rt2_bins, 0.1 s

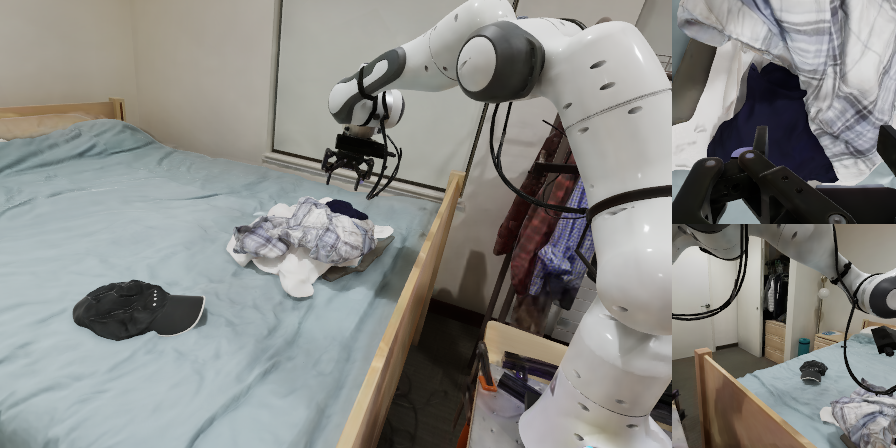R 616 -443 347, 18 -7 -98, 87 48 12, 81. Camera 219 529 695, 35 -84 -41, -90 -43 11

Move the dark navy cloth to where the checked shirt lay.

0 125 123 128 128 125 114 24
